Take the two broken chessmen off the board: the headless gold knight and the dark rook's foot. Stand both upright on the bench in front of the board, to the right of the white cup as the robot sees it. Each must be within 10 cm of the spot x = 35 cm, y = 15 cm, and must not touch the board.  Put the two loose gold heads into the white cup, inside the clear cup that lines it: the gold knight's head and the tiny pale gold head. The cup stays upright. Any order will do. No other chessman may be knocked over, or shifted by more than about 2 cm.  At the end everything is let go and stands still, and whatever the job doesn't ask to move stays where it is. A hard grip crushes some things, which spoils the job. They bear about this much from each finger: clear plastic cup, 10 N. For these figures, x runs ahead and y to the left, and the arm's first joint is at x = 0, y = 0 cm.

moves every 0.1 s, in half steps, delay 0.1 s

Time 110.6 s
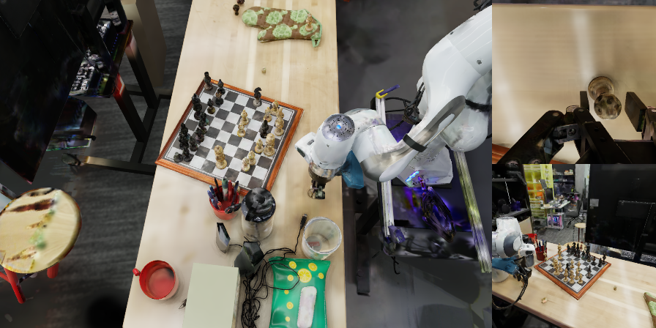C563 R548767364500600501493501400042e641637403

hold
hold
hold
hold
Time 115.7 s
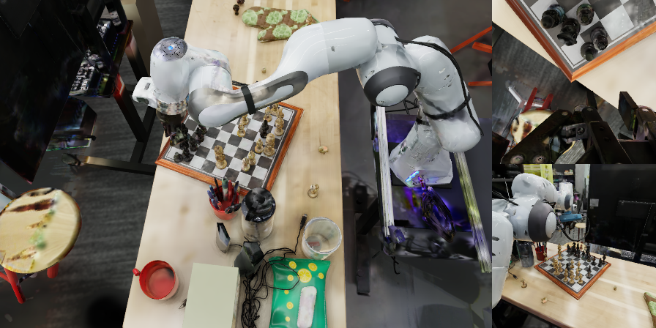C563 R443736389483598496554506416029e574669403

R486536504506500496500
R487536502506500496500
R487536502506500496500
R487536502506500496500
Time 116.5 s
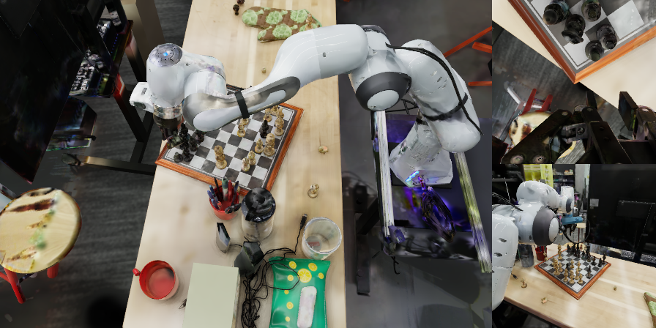C563 R441740389483599496554506416029e571673403

R497518501507500498500
R497518501507500498500
R497516501505500497500
R496514499
R496506499
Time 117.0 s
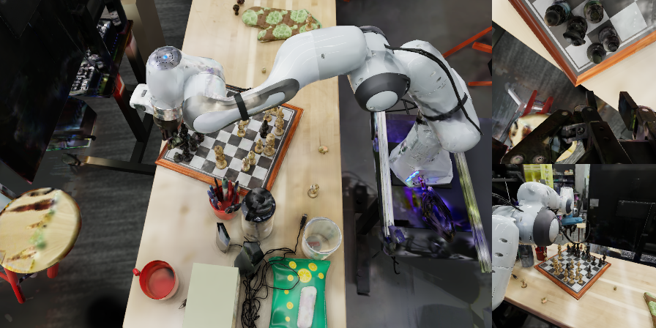C563 R440742389484599498555507417029e570674402

hold
hold
R504496501
R504498501
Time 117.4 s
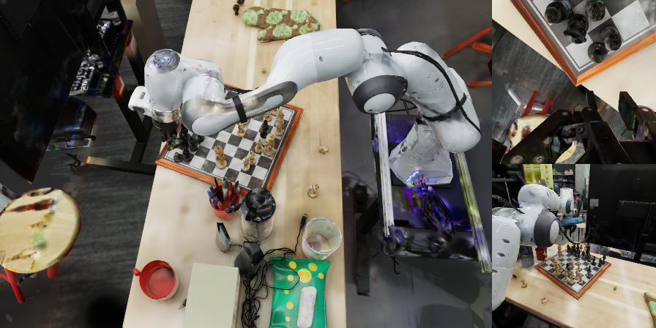C563 R440742389484599498555507417029e569675402

hold
hold
hold
R504524506502502494500
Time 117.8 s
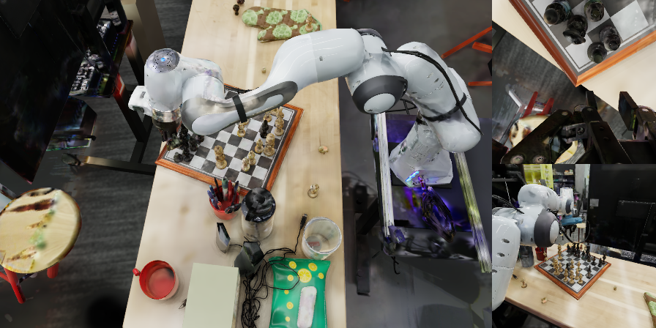C563 R440742389485599498554507416029e569675402

R506548508501504490500
R505572510502504486500
R501586511501506484500
R499592510501506484500
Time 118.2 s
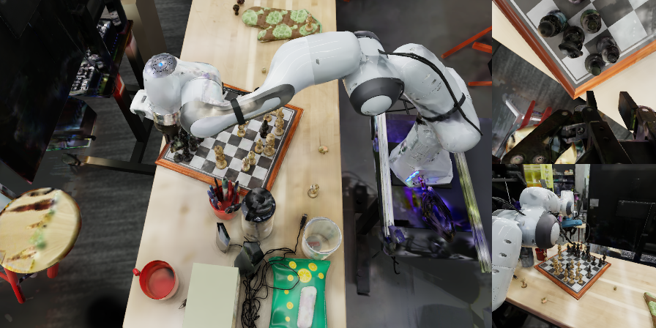C563 R443752391493600499552503415029e567680402

R497590510501506485500
R494572506501504490500
R492554504500504494500
R491528501
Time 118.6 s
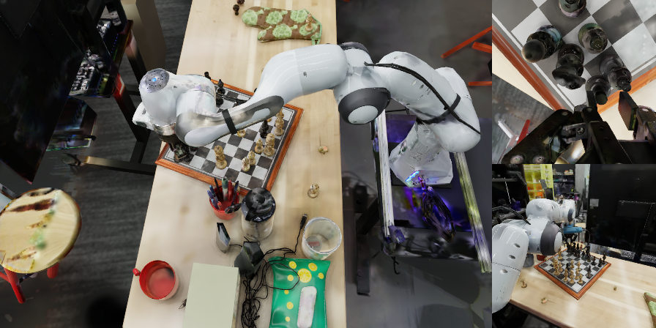C563 R443763392499600500551500414029e563687402

R491510501
R494498500
R496494501
R496496501
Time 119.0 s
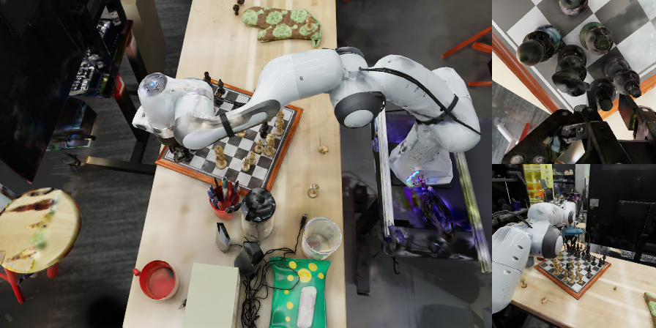C563 R443765392500600500550500413029e562690402

hold
hold
hold
R498502499500500500471
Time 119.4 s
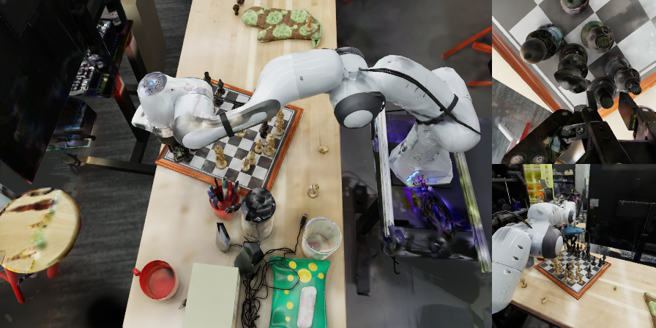C563 R442764392499600500550501413028e562690402

R501502498500500500471
R501500498500500500473
R501500498499500502482
R500500500499500502484
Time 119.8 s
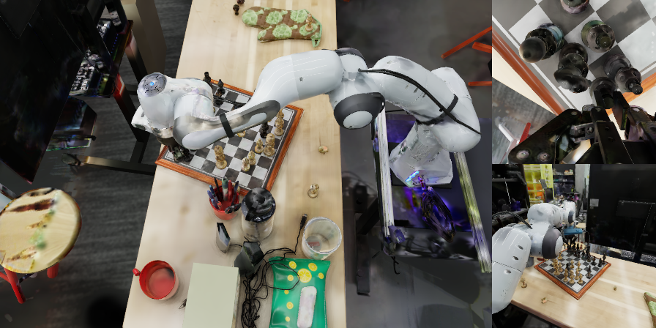C563 R442764392499600500550501413016e562690402

R500500500499500502484
R500500500497500501484
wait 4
R501488498
R501476498
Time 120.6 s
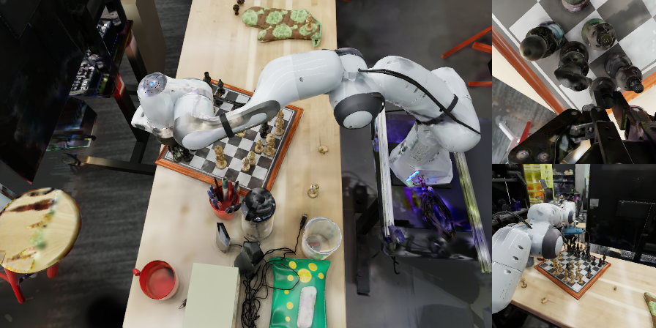C563 R442764392499600500550501413016e562690402

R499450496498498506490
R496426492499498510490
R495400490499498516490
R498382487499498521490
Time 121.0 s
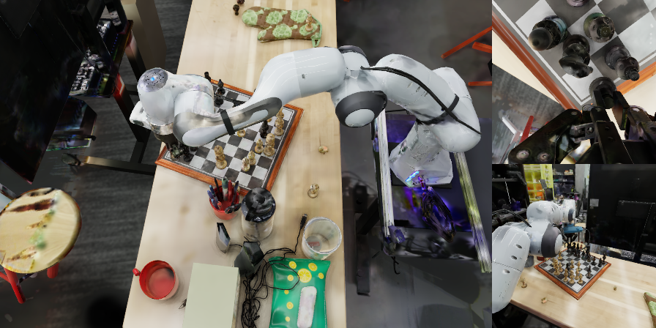C563 R440757392493600500550503413008e564686402

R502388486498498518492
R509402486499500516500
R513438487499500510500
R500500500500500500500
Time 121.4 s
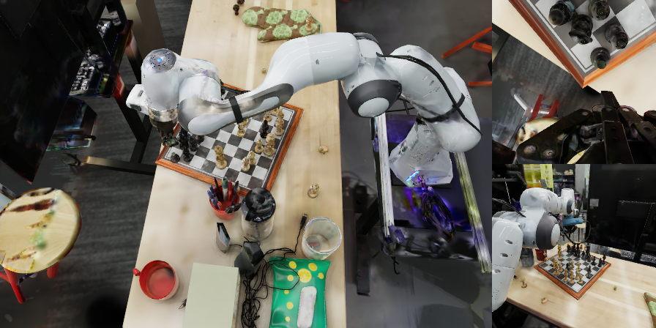C563 R438741391483599499549508413000e568678402

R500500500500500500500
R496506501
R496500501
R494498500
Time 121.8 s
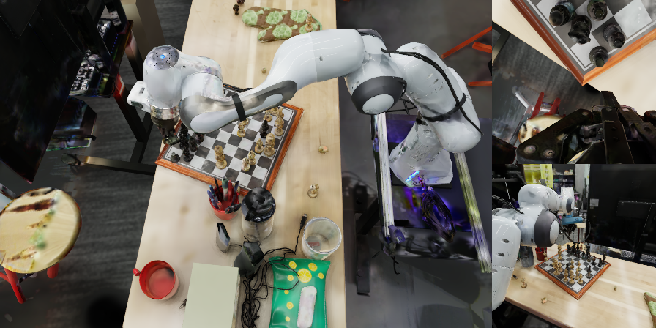C563 R439741391483599499549508413000e569675402

R494498498
R498524499501494496531
R500550500501488492531
R501578503502482488529
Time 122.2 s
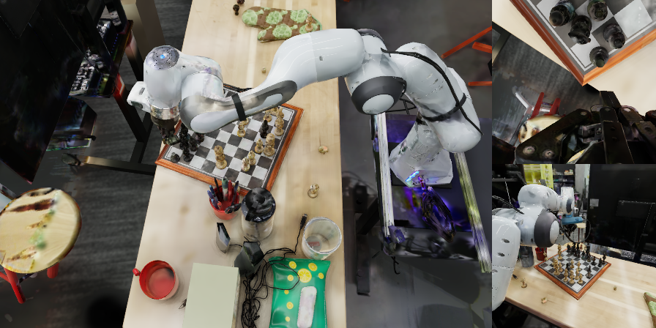C563 R439742391484599499550507414011e568677402

R503590503501478484520
R499574502501480485511
R495560503502482488500
R493544502501482490500
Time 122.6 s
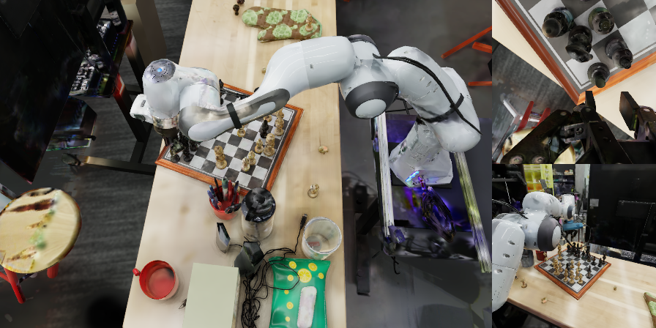C563 R440755391490600499557505418032e566681402

R495536503501484490500
R495532503501486490500
R495528503501488492500
R494520504502490494500
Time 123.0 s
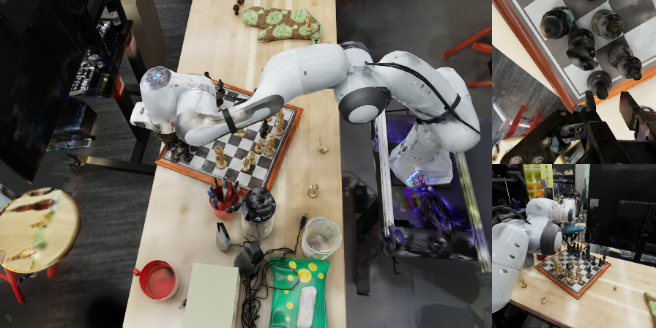C563 R440760391494600499561503420032e563686402

R494516504502490494500
R496514505502492494500
R496516505501492496500
R496518505501492496500
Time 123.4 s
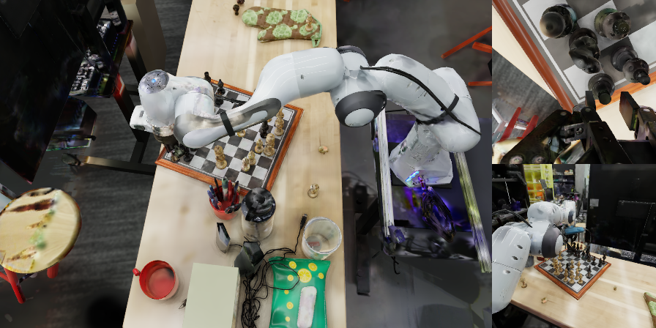C563 R440763391495600499562502421032e562689402

R499516504501492496500
R497510503501494496500
R496504505501494498500
R494502504501494498500
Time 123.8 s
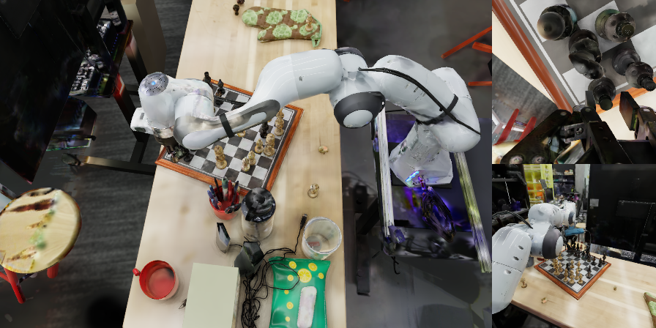C563 R440765391496600499562502422032e562690402

R496500505503494499500
R497500503503494499500
R497500503
R495496503
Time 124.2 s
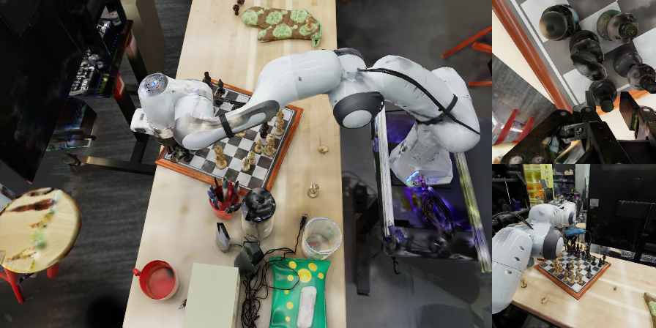C563 R440766392497600499564502423032e561691402

R495492503
R496492501
R498494499
hold
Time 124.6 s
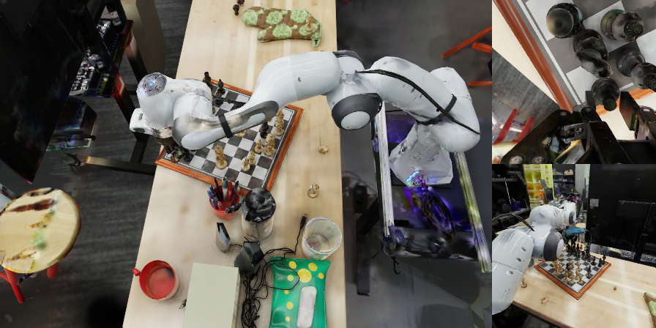C563 R440765392497600500565502424031e561693402

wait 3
R506504500
R510506501
R510506501
R510504501
R508500502
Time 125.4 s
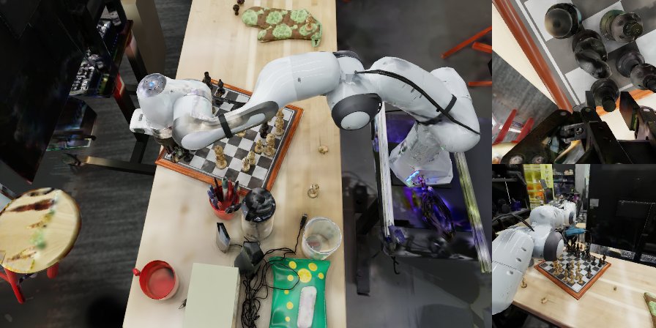C563 R440766392497600500565501424031e561693402

R506496502
R504496501
R504496501
R506498502500500500469
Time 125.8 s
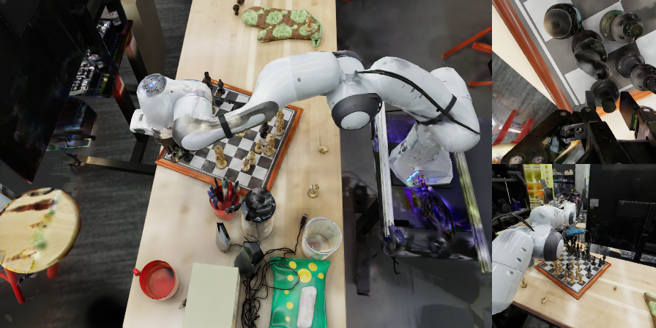C563 R440765392496600500565502424031e561692402

R510502501501500498469
R512508502499500497471
R508512501499500497480
R506512500499500497485
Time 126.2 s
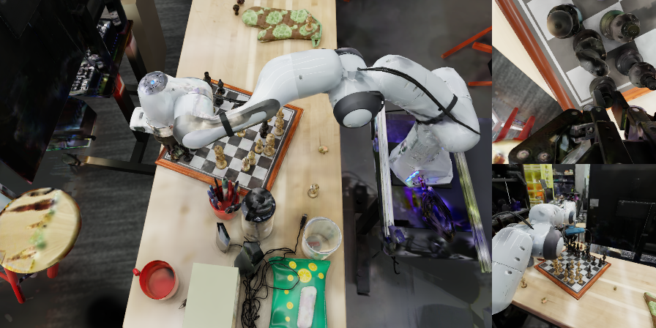C563 R440764392496600500565502424016e562690403

R506512500499500497485
R504512499499500497485
R504512499
R504512499
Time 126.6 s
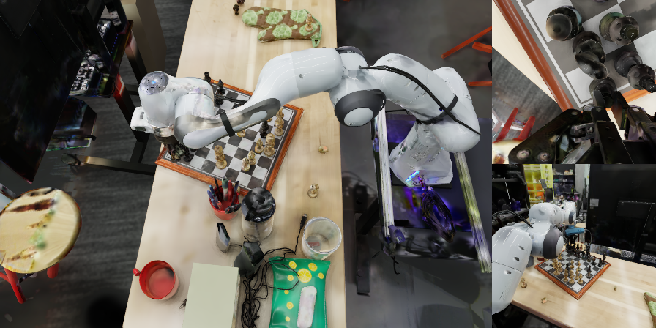C563 R440764392496600500565502424016e562689403

R503512499
R503512499
R503512499
R503512499
R503512499
R503512499
R503512499
R503512499
R503512499
R503512499
R503512499
R503512499
R503512499
R503512499
R503512499
R503502499
R503490497
R501470496499500502490
R502450494501500504490
R500414494500500513490
R497380491499500521490
R497370491499502523490
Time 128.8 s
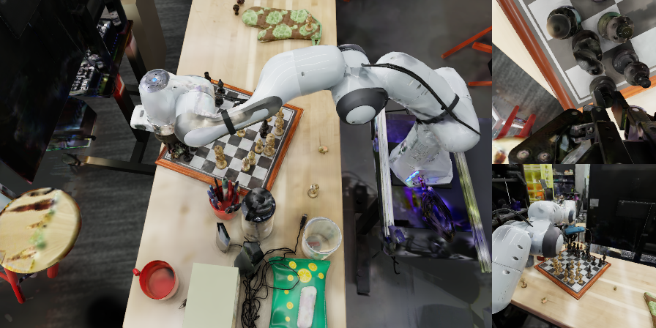C563 R440756392491600499565506424016e565683403

R502374492499502523490
R504412495499502516490
R505448497499504510490
R501474498498504506490
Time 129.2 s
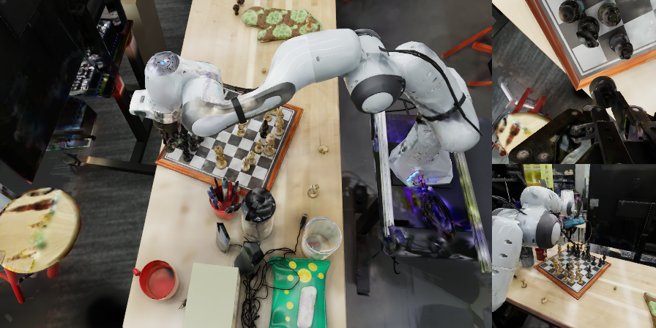C563 R440744391484599499565510425016e569675403

R494484498499504504490
R490484497498504506490
R489480496498504506490
R490480497499504504490
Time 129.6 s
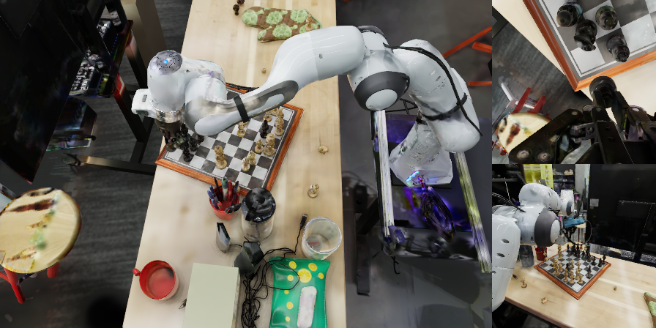C563 R440745391484599499564510424016e570673403

R494484498
R496488499
R496494499
hold
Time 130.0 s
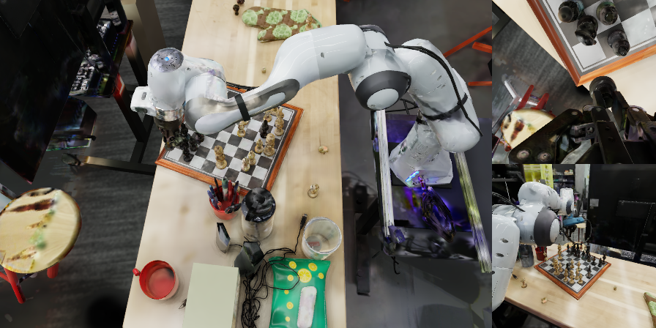C563 R440742391482598499563511423016e571673403

hold
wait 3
R498504499
R500506500
R500506500
